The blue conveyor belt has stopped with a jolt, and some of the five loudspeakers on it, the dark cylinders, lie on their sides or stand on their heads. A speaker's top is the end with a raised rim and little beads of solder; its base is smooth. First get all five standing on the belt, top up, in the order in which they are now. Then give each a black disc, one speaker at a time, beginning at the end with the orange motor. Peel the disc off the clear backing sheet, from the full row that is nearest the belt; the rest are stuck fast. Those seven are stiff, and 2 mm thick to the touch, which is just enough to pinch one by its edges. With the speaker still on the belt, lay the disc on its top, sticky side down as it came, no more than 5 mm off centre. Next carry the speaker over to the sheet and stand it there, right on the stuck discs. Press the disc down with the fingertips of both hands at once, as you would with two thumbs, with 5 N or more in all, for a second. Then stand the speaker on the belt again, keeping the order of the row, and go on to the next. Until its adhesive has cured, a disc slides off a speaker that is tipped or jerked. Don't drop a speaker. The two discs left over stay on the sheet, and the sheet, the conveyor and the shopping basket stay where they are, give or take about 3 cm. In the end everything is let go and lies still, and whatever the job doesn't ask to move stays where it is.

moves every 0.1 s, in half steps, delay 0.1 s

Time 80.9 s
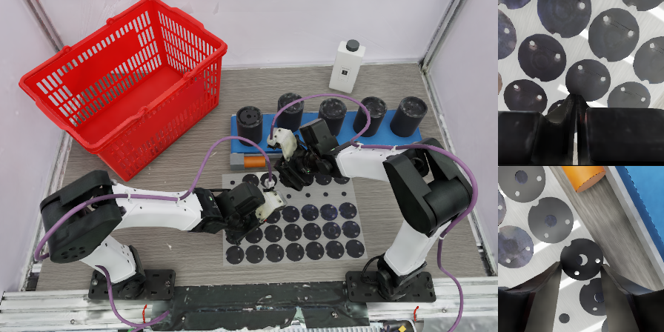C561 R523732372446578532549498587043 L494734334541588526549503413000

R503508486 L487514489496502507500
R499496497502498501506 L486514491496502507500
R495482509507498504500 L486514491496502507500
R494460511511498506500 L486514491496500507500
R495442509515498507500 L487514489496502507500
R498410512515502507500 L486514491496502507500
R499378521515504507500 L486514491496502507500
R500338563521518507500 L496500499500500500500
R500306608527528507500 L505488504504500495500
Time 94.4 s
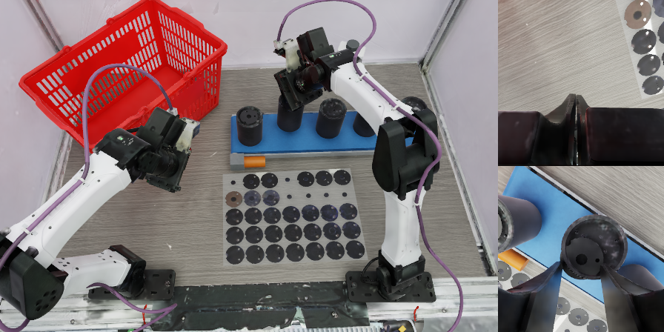C561 R526701411464582545581504558043 L453697349512592538593503464000

R509484537518502498500
R509484537518504498500
R509484535518504498500
R509484535518504498500
R509484535518504498500
R509484535518504498500
R509484535518504498500
R509484535518504498500
R511484535518504498500
R511476535516504497500
R512468534516504497500
R512466540516504497500
R511466542515504499500
R498468531514500503500
R491476520511498504500
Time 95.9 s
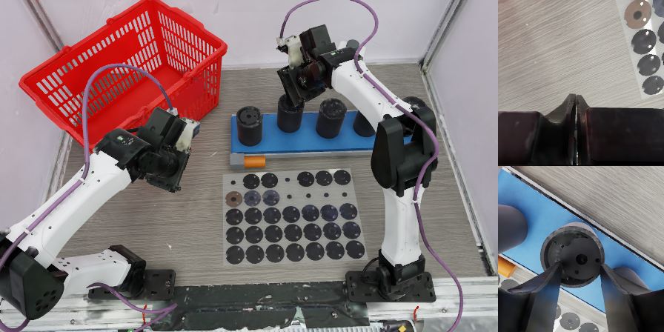C561 R529701415468582548583500556043 L453697349512592538593503464000

R485474512511496506500
R485474512511496506500
R485474512511496506500
R485474512511496506500
R485474512511496506500
R485474512511498506500
R488476511511498506500
R489478509509498505500
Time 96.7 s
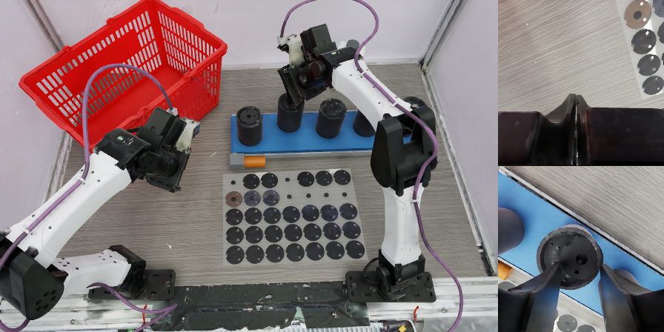C561 R529701417468581550583499556043 L453697349512592538593503464000

R491482501505498504500
R494488492
R496490488
R498492489
R499492489
R501492490
R501492490
R501492492
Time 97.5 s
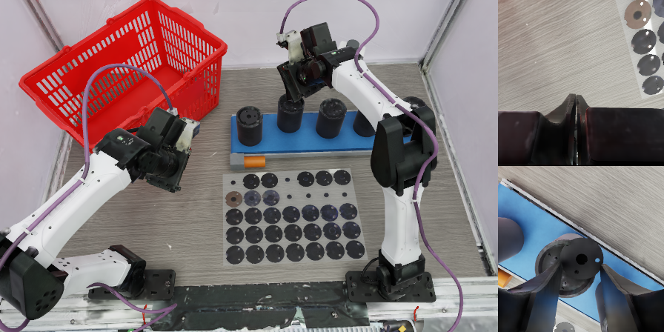C561 R528700418467578553583498556043 L453697349512592538593503464000

R500492494
R499490496
R499490497
R500494500
hold
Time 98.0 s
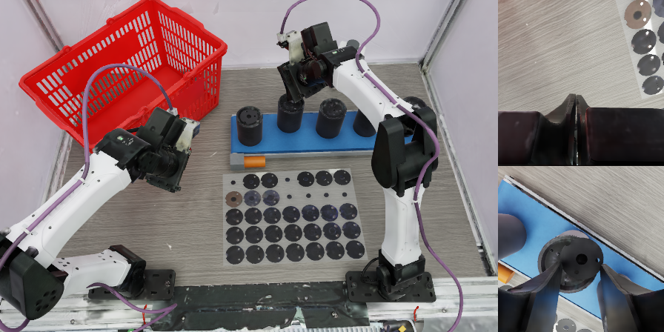C561 R528699417466579552582498557043 L453697349512592538593503464000

hold
hold
hold
R499502502500500500514
R497492497
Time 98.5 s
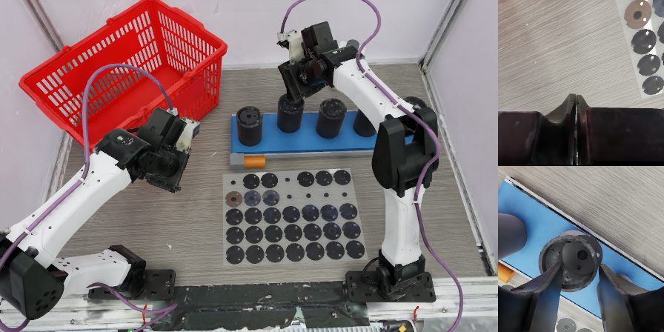C561 R528699417466578552582498557041 L453697349512592538593503464000

R496482494500502500496
R491480490502502501487
R483478488506502502490
R483490482506502502500
R486508474502500501500
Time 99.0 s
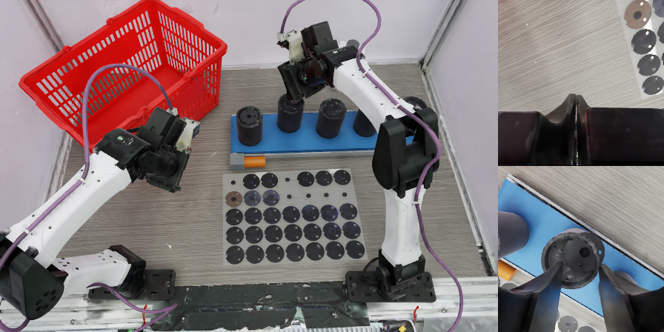C561 R528697416466578552582499557040 L453697349512592538593503464000

R493520483
R497520495
R496514505
R496512505
R496512505
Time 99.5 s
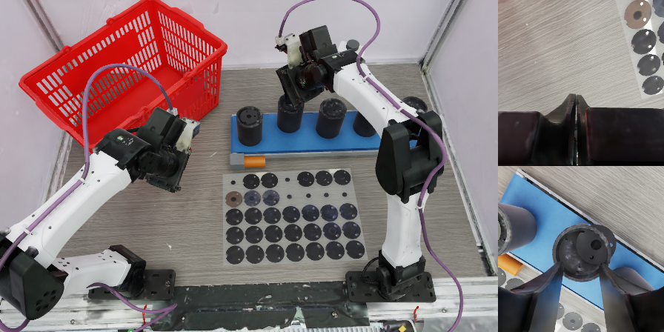C561 R527697413465578551582499558040 L453697349512592538593503464000

R497512503
R497512503
R497510501
R499506502
R501504503
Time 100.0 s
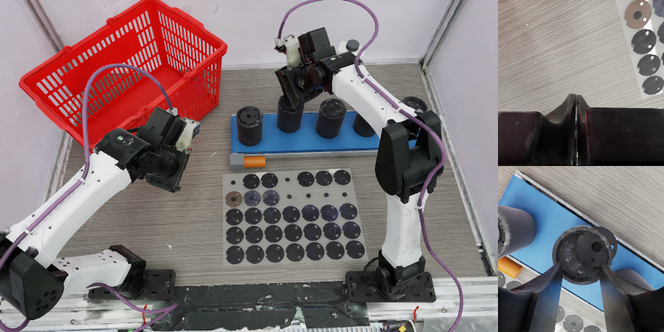C561 R526698413465578552582499557040 L453697349512592538593503464000

hold
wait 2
R500506500
R501510498
R502512501
R503514499
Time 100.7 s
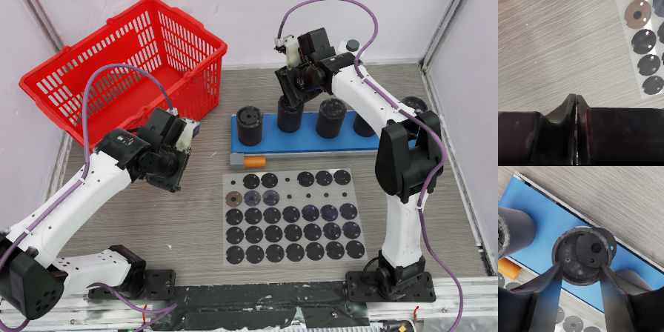C561 R526699413466578552582498557040 L453697349512592538593503464000

R502510501
R502508501
R500504500
R500504500
R503506499
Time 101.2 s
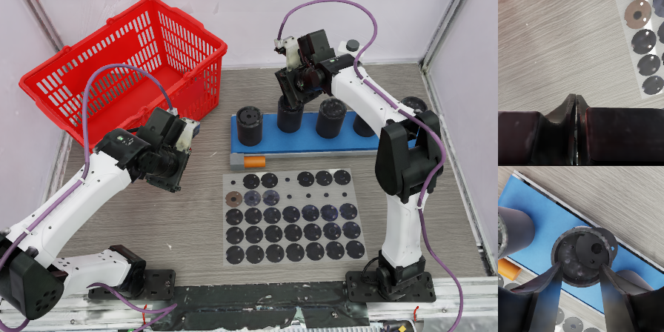C561 R526700413466578553582498557040 L453697349512592538593503464000

R503506499
R503506499
hold
hold
hold
R500500500500500500512
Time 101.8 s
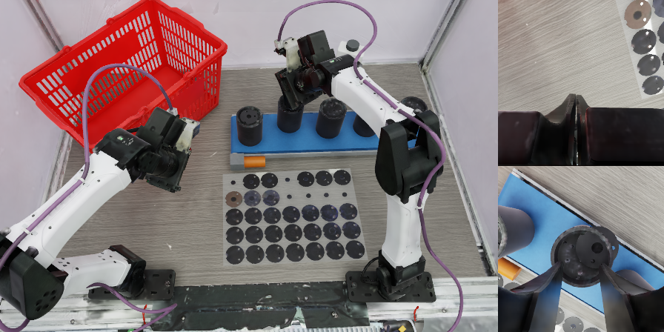C561 R526700413466578552582498557040 L453697349512592538593503464000

R500500500500500500512
R500500500500500500509
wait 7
R501494511
R504488520
R505490535500500500508
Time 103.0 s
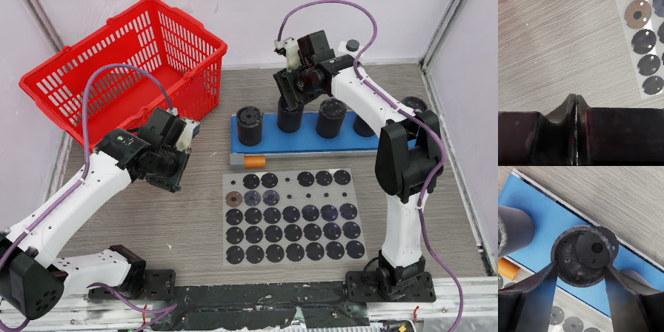C561 R526700413466578552582498557051 L453697349512592538593503464000

R506492551500500500508
R508500539498500499506
R508506520
R504504501494496498500
R499496497496494499500
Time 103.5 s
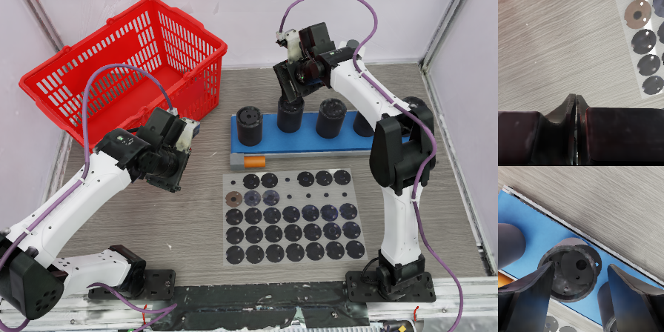C561 R527700419467577554584498555059 L453697349512592538593503464000

R497496501
R497496501
hold
R501504498
hold
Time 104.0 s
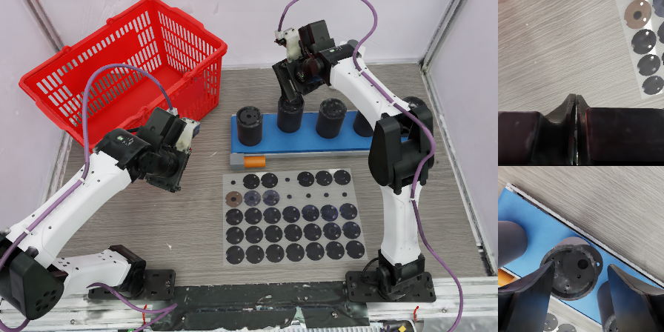C561 R527699419466578552582498557059 L453697349512592538593503464000

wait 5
R499506502
R499514502
R500520500
R500524500500502500500
R501526498
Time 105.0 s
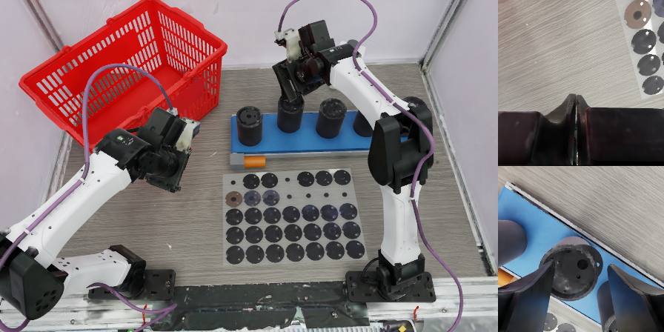C561 R527699420465578552582499557059 L453697349512592538593503464000

R501524496
R501520496
R501522496
R502520494
R502520494
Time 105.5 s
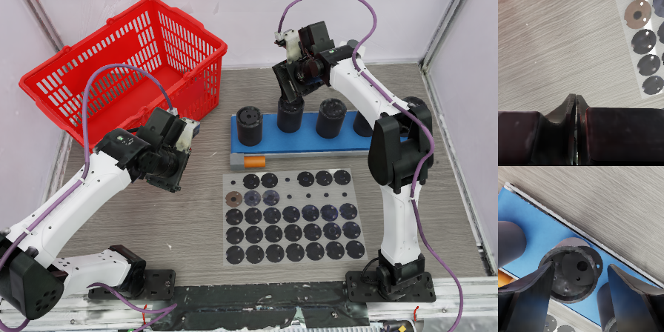C561 R527700420465578552582498557059 L453697349512592538593503464000

R502518494
R501506498
R503506497
R503508497
R503508497
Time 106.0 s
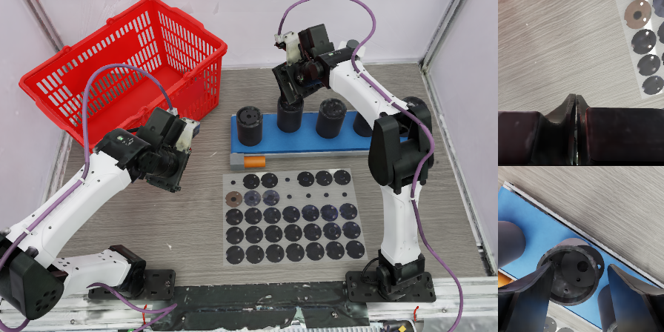C561 R526702420465578552582499557059 L453697349512592538593503464000

R503508497
R503508497
R503506497
R503506497
R503506497
R503506497
R503506497497500497480
R503506497497500497480
R505506497497500497485
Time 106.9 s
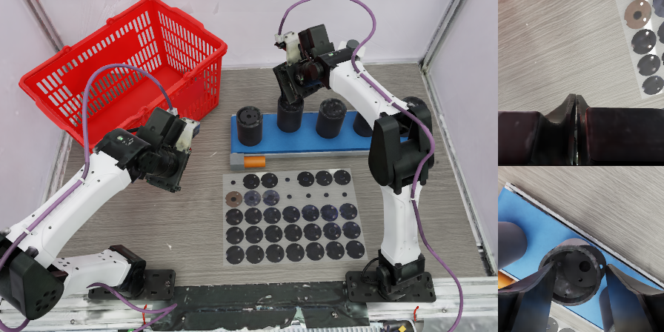C561 R526702419465578552582500557049 L453697349512592538593503464000

R505506497499500497495
R503506497499498497495
R503506497
R503496497497498497506
R504488495
R498480487
R493472477499500497500
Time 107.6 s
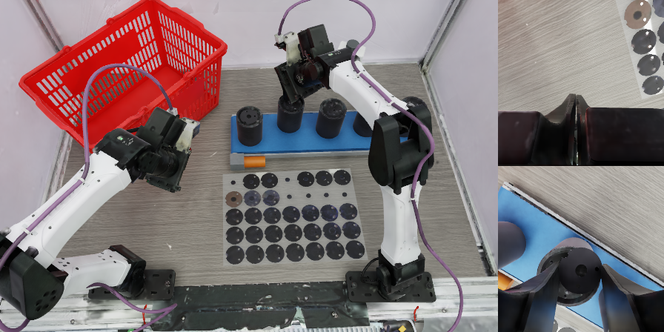C561 R527702419466578552583499556044 L453697349512592538593503464000

R489476469
R489480463
R489480463
R491480465
R492482474
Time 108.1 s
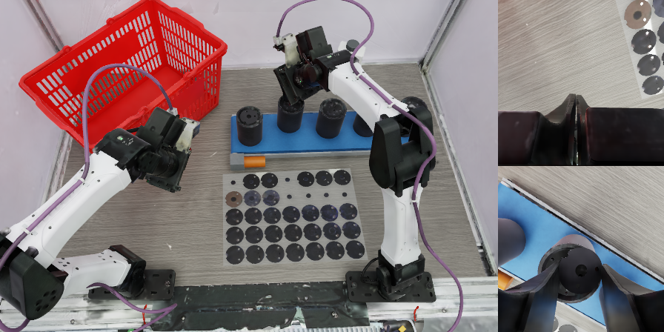C561 R527701418468578553583496556044 L453697349512592538593503464000

R491482476496498505500
R492482474496498505500
R491482476496498505500
R491482482
R487484489
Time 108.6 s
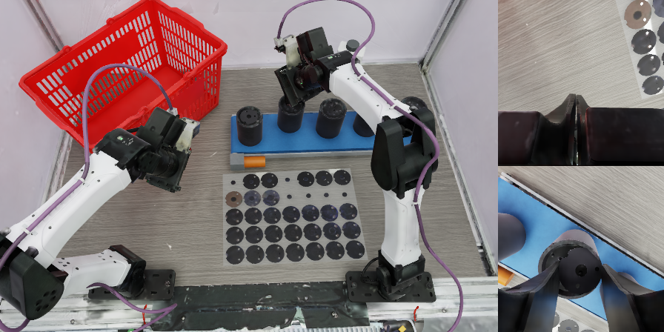C561 R528701416469579552583496555044 L453697349512592538593503464000

R484486497501496504500
R485488501503496505500
R486490504503496505500
R488490504503498505500
R488490504503498505500
R488490504503498505500
R490490505503498505500
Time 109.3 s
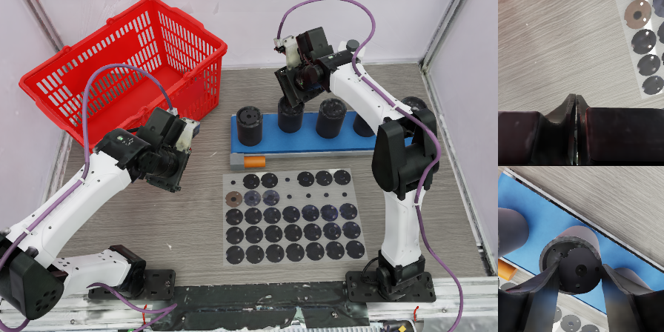C561 R527700414469580551583497555044 L453697349512592538593503464000

R490492505
R494494504
R498496506
R500496506
R500496506
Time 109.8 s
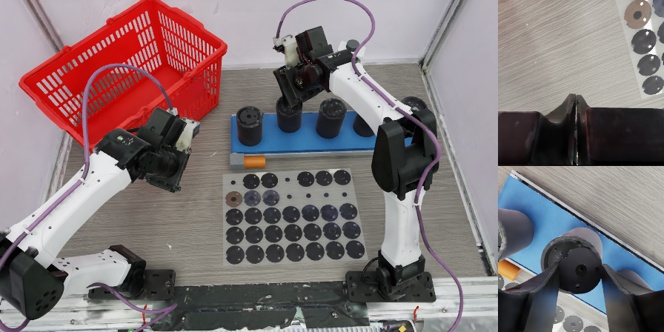C561 R526700414467579551583498556044 L453697349512592538593503464000

R500498506
R503498505
R503498505
R503500505
R503498505
R503500505
R503500505
R490500499506500500500
R478502490511502504500
R484510486508502501500
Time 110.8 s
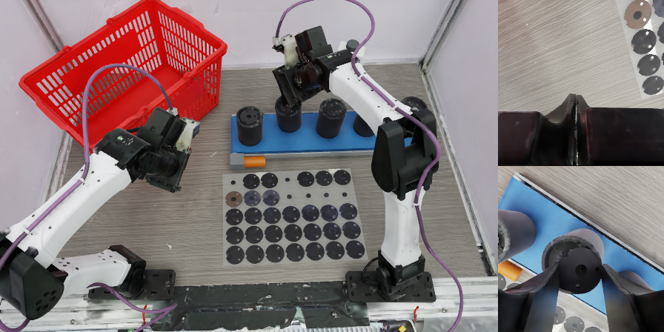C561 R525699414466578552583499556044 L453697349512592538593503464000

R494520479499502497500
R503526486493502496500
R511534491491504495500
R514534490491504495500
R516534491491504495500
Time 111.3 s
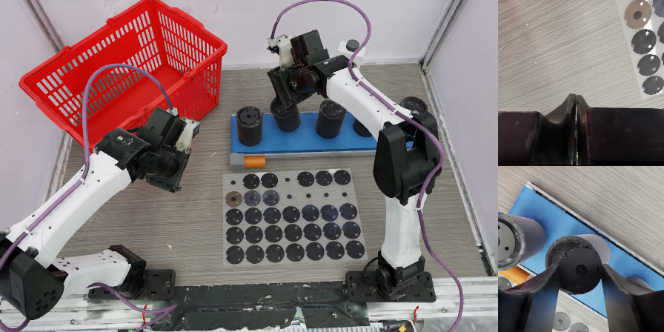C561 R521698413464575555582498557044 L453697349512592538593503464000

R516534491492504493500
R514534490492502493500
R516534491492502493500
R514534490491502495500
R513532487489502494500
R511530485489502494500
R510528484489500496500
R506528483489500496500
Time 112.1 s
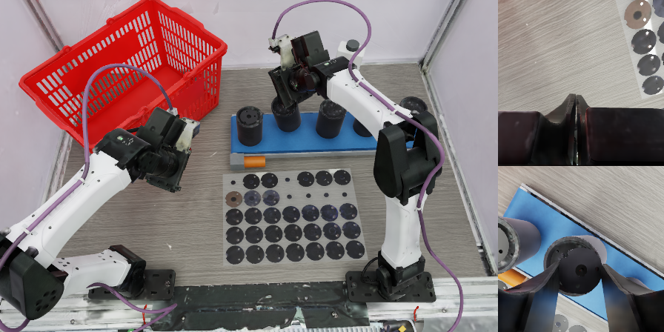C561 R522698414465575557583496556044 L453697349512592538593503464000

R504526482488498498500
R498522482488496498500
R496522482488496498500
R496522482488496498500
R496522482490496499500
R495520484490496499500
R495520484490496499500
R496520482490496499500
R495520484490496499500
R495520484490496499500
R495520484490496499500
R495520484490496499500
R495520484490496499500
R495520484490496499500
R495520484490496499500
R489514482490496499500
R484508480488496498500
R484506480490496499500
R484502480490496499500
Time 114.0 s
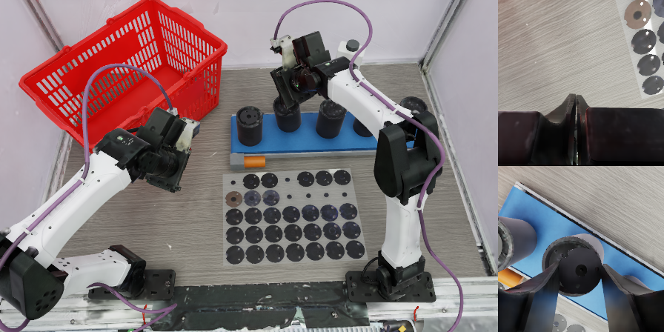C561 R524699414467576557584496555044 L453697349512592538593503464000

R482504483492496499500
R482502485494496500500
R481502487494496500500
R481502487496496501500
R481502487496496501500
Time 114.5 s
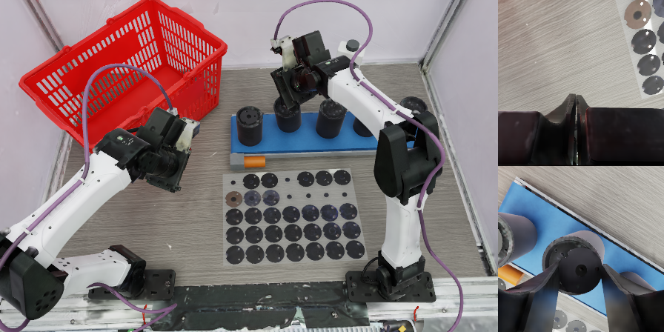C561 R524699413468577556584496555044 L453697349512592538593503464000

R480502489496496501500
R482502490495496503500
R482502490495496503500
R482502490495496503500
R482502490495496503500
R482502490495496503500
R484502492495496503500
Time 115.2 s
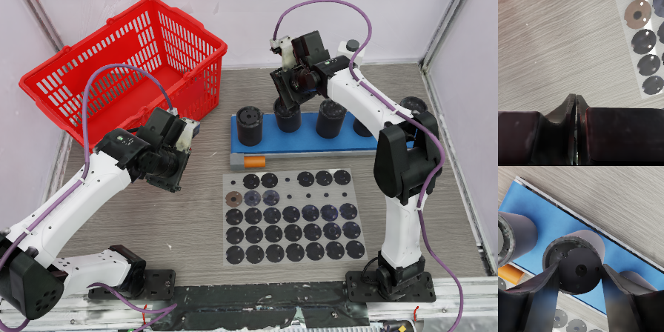C561 R524699413468577555584495555044 L453697349512592538593503464000

R484504492
R487506496
R492508499
R494510500
R496510501
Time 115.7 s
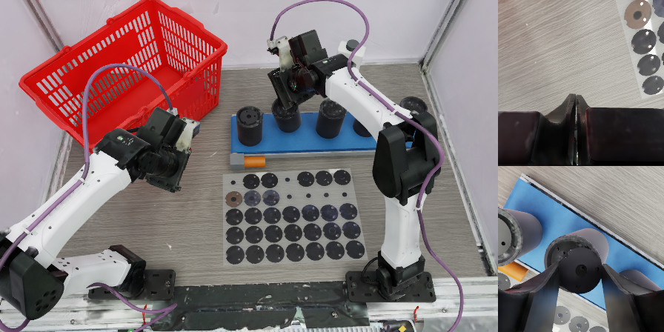C561 R523698412468578554583496556044 L453697349512592538593503464000

R496510501
R496510501
R496510501
R496510501
R496510501
R496510501
R496510501
R499510504
R500510506
R503510510
R506512513
R510512514
R513512517
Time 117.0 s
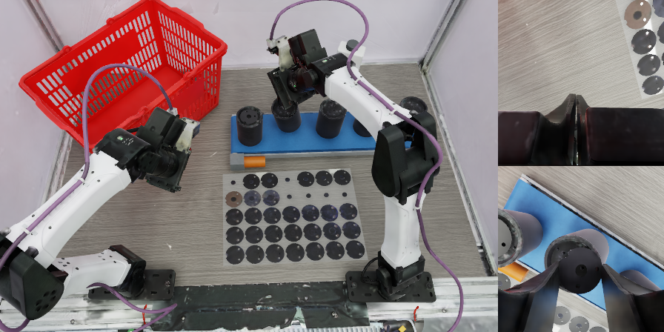C561 R522698412467578554583496556044 L453697349512592538593503464000

R517512518
R519512519
R521512520
R521512518
R520510515
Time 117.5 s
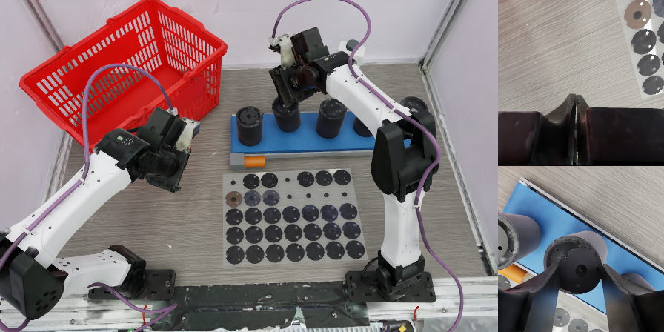C561 R523698414466578553583498556044 L453697349512592538593503464000

R517510512
R515508511
R513508511
R513508511
R513508511
R514506509
R514506509
R514506509
R514508509
R512506508
R508504507
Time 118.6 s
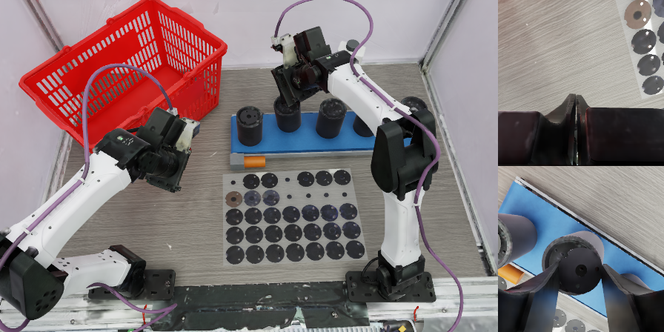C561 R525699415466578552583498556044 L453697349512592538593503464000

R501500504
R496496501
R496496501
R496496501
R496496501
R496496501
R496496501
R496496501
R496496501
R496496501
R496492501
R496488501504500501500
R496486501
R496484501
R496484501
R496484501
R496484501
R496484501
R496486501
R496484501
R496486501
R497486501
R497486501
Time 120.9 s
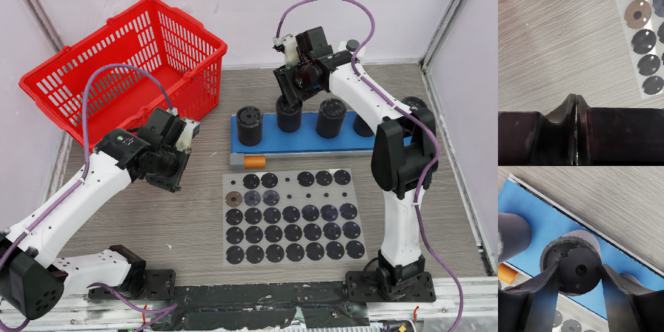C561 R526700415467579552583498556044 L453697349512592538593503464000

R500488500
R500488500
R504490501
R505492504
R507494504
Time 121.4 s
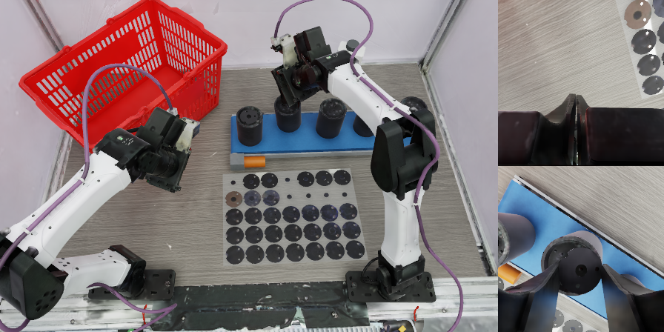C561 R525699415466578552582498557044 L453697349512592538593503464000

R507494504
R507494504
R507494504
R507494504
R507494504
R507494504
R510496508
R511498510
R514498513
R515498518
R516500520
